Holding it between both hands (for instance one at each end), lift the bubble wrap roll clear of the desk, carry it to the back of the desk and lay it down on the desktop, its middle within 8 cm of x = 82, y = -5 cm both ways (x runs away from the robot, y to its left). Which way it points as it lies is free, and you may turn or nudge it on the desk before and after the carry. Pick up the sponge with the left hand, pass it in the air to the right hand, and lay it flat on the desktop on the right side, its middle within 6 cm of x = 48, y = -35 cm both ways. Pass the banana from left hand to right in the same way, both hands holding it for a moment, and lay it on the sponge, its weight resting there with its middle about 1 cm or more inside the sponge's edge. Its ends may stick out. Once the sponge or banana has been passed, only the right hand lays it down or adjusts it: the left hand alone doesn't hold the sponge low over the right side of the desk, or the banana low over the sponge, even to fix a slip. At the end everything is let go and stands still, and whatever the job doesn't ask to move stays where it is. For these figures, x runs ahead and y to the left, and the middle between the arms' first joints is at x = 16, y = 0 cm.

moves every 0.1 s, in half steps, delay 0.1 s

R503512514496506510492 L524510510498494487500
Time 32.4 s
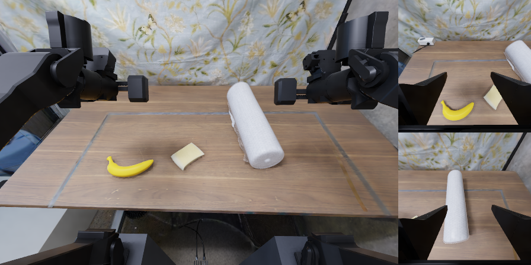C547 R569571350501565576600499499087 L446568353502562579600500497086

R507524527492514520492 L550520518495486476500
R510534538488520530491 L578532529491478461492
R508536544486522534492 L592538534490474453492
R508538547485522536486 L602542538491472449494
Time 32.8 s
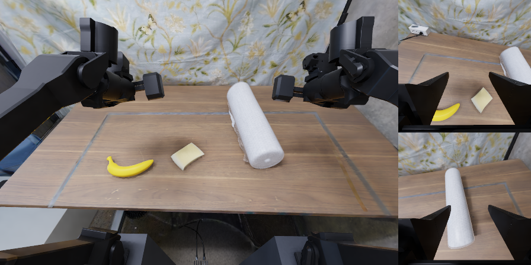C547 R571577357499570571598516486065 L460575358506566575597478512076

R508538547485522536494 L604542540491472449500
R509538545486522537486 L602540538491470449492
R510538547486524537495 L602540538489470448500
R510538547485524536486 L604540540491470446492
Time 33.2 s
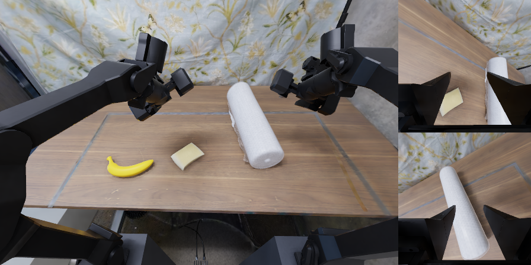C547 R573585366492577564587537467044 L481584366512568573579449534064

R510538547485522536495 L604542540489472448500
R509538545485522536485 L604542540489472448492
R509540545485522536495 L604542540489472448500
R509538548485524536486 L604540540491472449492
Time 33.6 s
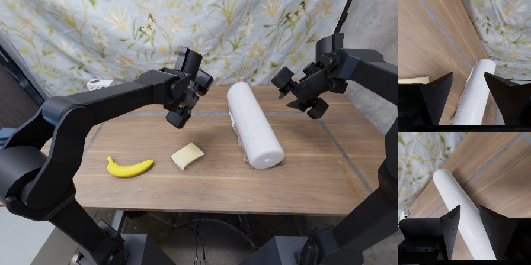C547 R575594375483580557569551449025 L501594373521567571548430552056

R509538548486524537495 L604540540489470448500
R509538545486524537485 L602540538491470449492
R508538547485522536495 L599538536491472449500
R509530542488520530492 L581530532492478459495
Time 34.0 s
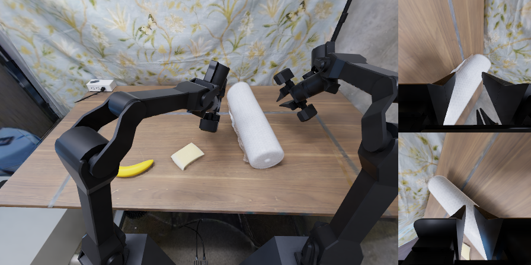C547 R577602384473581552545559433005 L522603380528564572510424564044

R506526534489516526500 L565524525494482466500
R503516517495508514500 L534510514498490482500
R500504506499502504506 L513502504500498494500
L503496500
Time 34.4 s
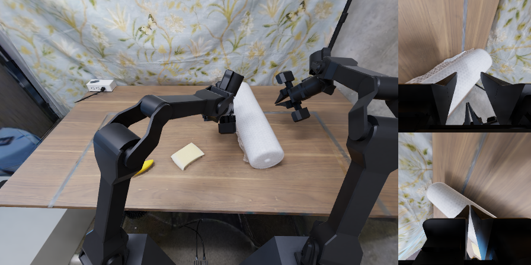C547 R578606388468580550533559426003 L530607383530562573494425566045

L500494503
L501496501
R501496501
L503496500
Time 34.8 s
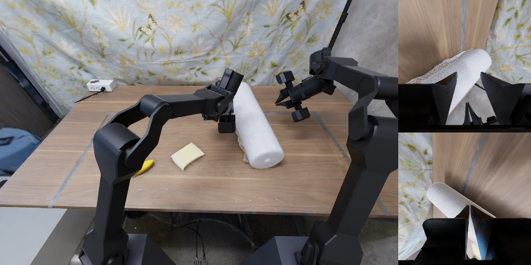C547 R578605388468580550533559427003 L530607384530562573494425566045

hold
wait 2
R499526501 L501524501
R497548503 L503548503
R494580503 L506582503
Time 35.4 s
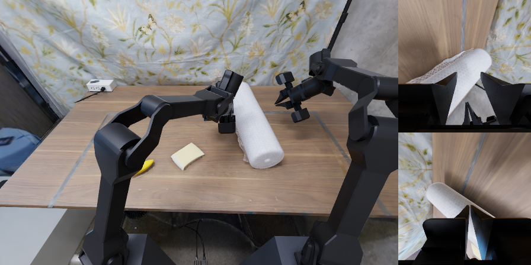C547 R577610388468580550533559427003 L530611384531561573494425566045

R489596503 L509596506
R476582502 L523580505
R463554500 L537556505
R462526499 L538526504
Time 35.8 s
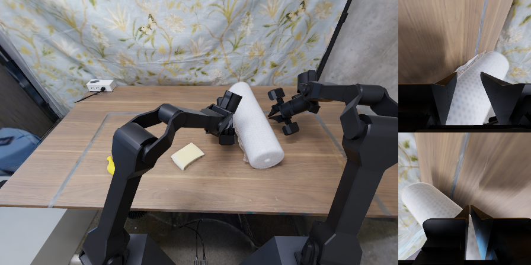C547 R573625388468580550534559427003 L534627384530562572495425566045

R469512498 L530512504
R475502497 L525504503
R472502498 L528500502
R480504497 L523502497
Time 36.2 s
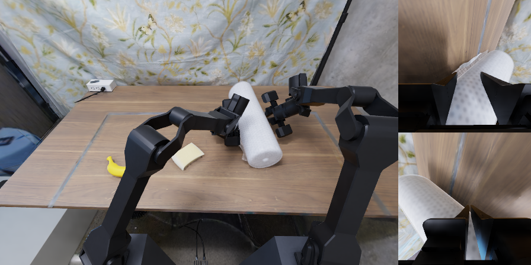C547 R570626389472581552533559426003 L538628386528562573495425566045

R482504496 L514500497
R480506495 L514500494
R482504496 L513500493
R482504496 L511498494
R480506495 L511500494
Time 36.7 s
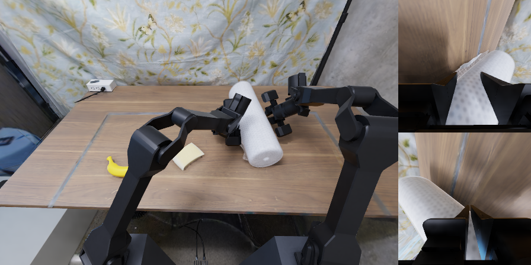C547 R570626389473580553533560427003 L538628386527562574495425565045

R480506495 L511498494
R483504495 L511498494
R483504495 L511500494
R483506495 L511500494
R483504495 L513500493
R483504495 L511500494
R483506495 L511502494
R483506495 L511500494
R483504497 L514498494
R483504495 L511498494
R483506495 L511500494
R483506495 L511502494
R482504496 L513500493
R483504495 L511500494
R483492495 L511486494
R484478496 L511472494
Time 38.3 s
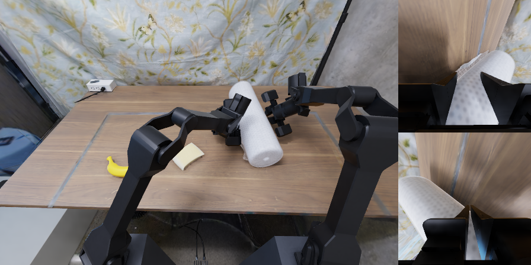C547 R570625389472580553533559426003 L538628386527562573495425566045

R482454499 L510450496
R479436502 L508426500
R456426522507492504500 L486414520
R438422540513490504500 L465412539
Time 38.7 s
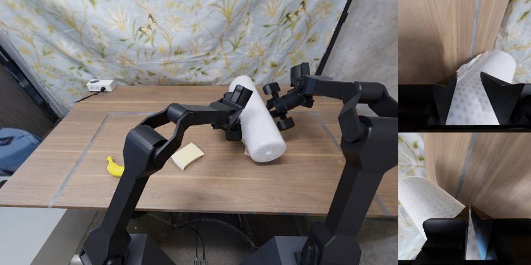C547 R567614390471580552534560427003 L537617388528562573494425566045

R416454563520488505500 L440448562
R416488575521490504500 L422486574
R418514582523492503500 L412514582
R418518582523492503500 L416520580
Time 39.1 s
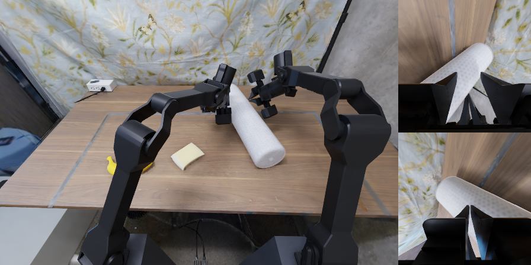C547 R549609404463571560537571440003 L524611402530562573494425566045

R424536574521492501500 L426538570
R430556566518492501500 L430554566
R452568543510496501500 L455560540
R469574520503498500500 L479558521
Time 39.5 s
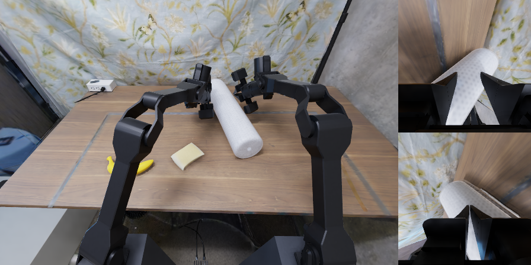C547 R537613419460558571539581456003 L509619415529562573493425566045

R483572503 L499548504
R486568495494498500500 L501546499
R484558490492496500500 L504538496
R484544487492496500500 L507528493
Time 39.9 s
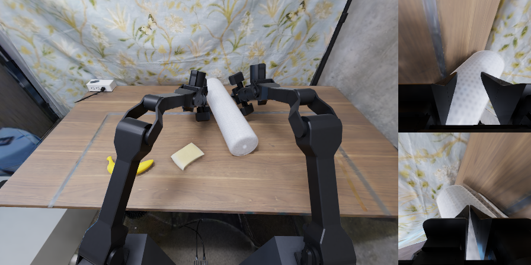C547 R538617421462555574538583458003 L507623417530559575492424564045

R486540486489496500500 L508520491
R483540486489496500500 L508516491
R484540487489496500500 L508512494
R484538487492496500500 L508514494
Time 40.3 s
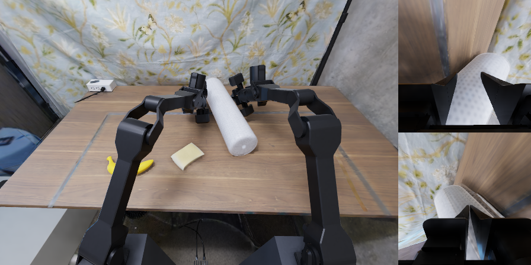C547 R538618421462556574538582457003 L507625417529561574492425565045

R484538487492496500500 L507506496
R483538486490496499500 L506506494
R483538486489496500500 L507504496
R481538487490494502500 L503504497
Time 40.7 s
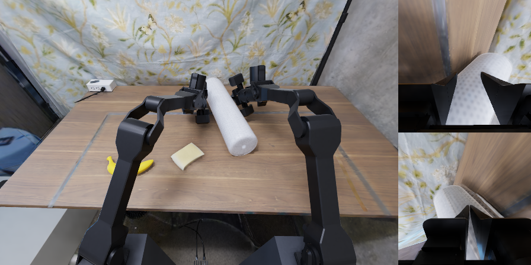C547 R538618421462556574538582457003 L507626416529561573492425566045

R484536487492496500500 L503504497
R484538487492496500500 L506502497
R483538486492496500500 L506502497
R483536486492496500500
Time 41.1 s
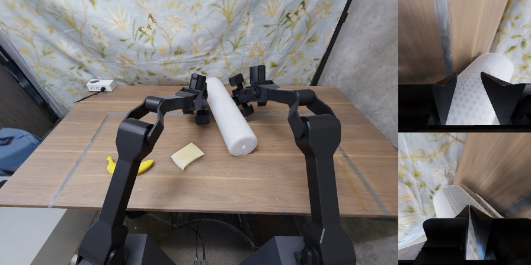C547 R538618421462556574538582457003 L508626416530562573493425566045

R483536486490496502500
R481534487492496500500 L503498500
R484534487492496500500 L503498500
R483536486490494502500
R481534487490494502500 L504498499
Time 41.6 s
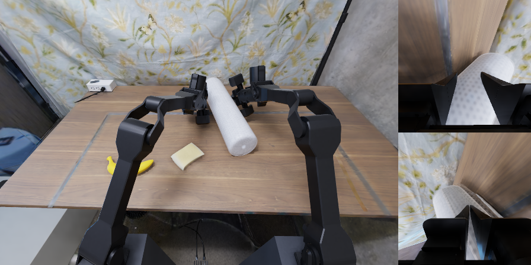C547 R538619421462556574538582457003 L508627416530562573493425566045

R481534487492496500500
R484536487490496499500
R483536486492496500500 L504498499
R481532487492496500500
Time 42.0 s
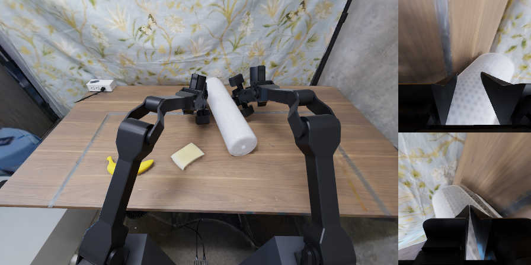C547 R538619421462556573538582457003 L508627416530562573493425566045

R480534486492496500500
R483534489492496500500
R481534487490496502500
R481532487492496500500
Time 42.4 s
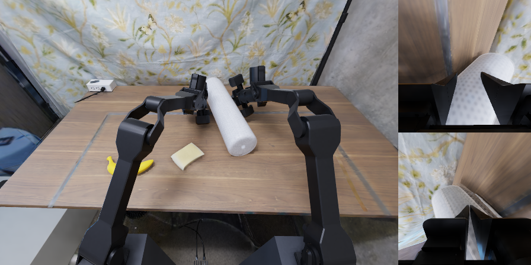C547 R538619421462557573538582457003 L508627416530562573493425566045

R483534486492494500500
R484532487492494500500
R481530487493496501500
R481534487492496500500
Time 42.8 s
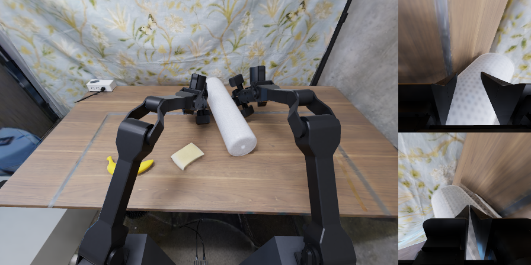C547 R538619421462557573538582457003 L508626416530562573493425566045

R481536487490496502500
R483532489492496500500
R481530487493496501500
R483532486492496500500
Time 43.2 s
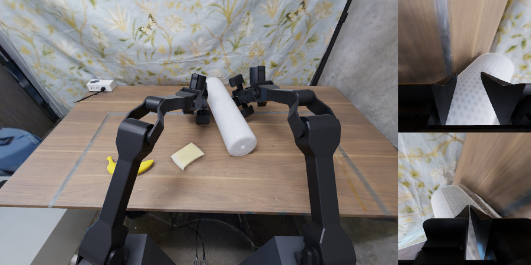C547 R538619421462557573538582457003 L508626416530562573493425566045

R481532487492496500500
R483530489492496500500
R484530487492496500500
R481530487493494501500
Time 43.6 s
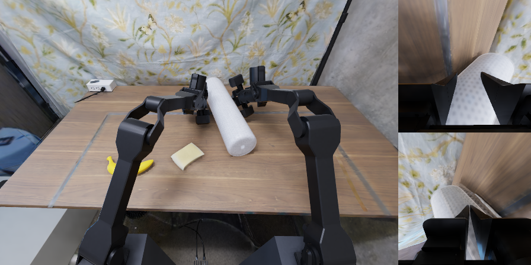C547 R538619421462557573538581456003 L508626416530562573493425566045

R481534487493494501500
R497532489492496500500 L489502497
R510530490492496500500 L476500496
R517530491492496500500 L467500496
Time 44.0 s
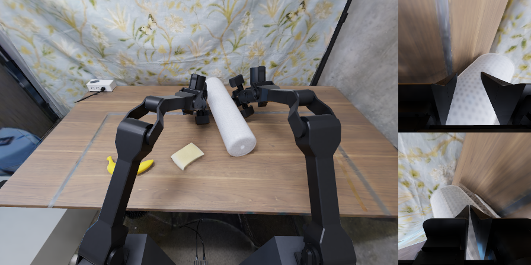C547 R539622420461558571539581455003 L507627415531562572493426567045

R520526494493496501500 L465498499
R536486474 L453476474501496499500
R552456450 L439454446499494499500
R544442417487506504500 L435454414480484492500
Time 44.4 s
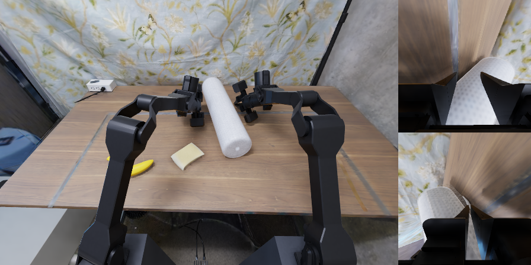C547 R545622414459562567539579452003 L499624409531563571493427568045

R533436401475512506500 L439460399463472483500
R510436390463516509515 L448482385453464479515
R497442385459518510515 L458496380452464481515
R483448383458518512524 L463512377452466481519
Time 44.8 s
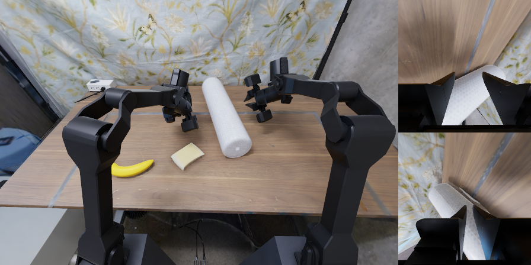C547 R549608393462573556530568432020 L490620386526579556470451582063

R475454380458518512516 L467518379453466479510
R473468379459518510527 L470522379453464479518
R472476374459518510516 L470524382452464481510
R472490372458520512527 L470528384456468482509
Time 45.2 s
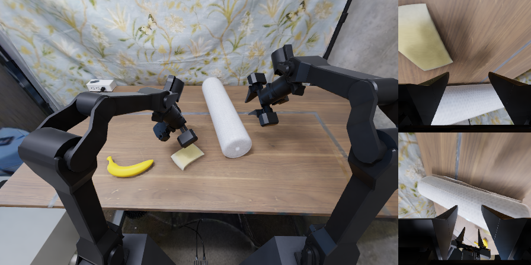C547 R544600369463584539516547413057 L485623360526591533446486583086

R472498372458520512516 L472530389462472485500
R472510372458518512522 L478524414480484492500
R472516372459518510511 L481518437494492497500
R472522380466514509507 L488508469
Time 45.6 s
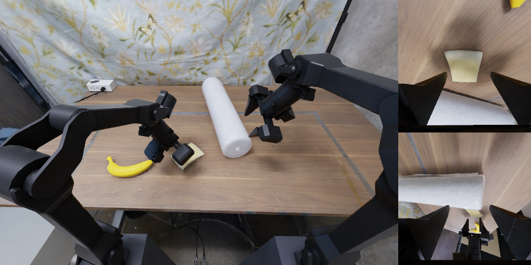C547 R538600343461590519501521402088 L481628341529593520436504576086

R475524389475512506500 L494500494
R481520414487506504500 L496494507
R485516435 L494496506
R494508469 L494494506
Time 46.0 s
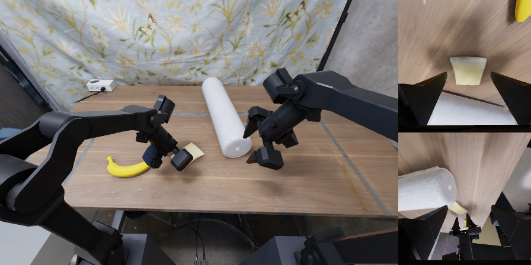C547 R534603325459591511495510401086 L481628339529593521436503576086

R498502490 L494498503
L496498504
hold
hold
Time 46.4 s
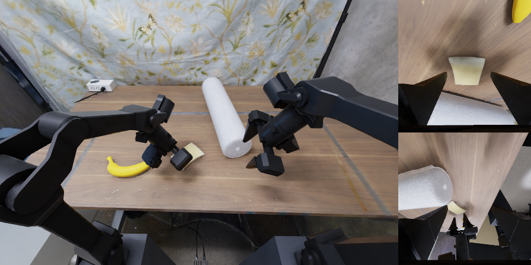C547 R534603324459591511495510401086 L480628340529593521435503576086

hold
R510494521501498499494 L504488516504502501500
R522484544507498499494 L512476531506504503500
R535478573520490494487 L518464548518510507492
R541474590532484490491 L522460558528518511492
R541474604541480490483 L525454569534522514492
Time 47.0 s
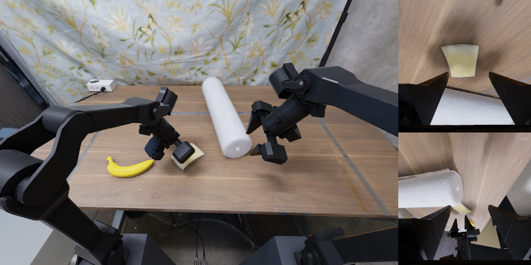C547 R540600337461590519502522403063 L483622349527591530440491580075

R541476610542480488493 L526452573537522514500
R535480616542480488483 L526452576538522515491
R533484618542480488494 L528456577538522515500
R528492620542480488482 L528456577538524515491
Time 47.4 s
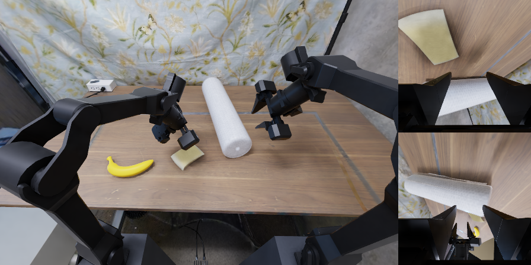C547 R547596360463584540518548414038 L489613364525584549456465583061

R521496621542478488494 L531458577538524515500
R516502621544478490482 L529458579540522514490
R509506623544480490493 L529462579537522514500
R503512615541482490483 L528466575534520514491
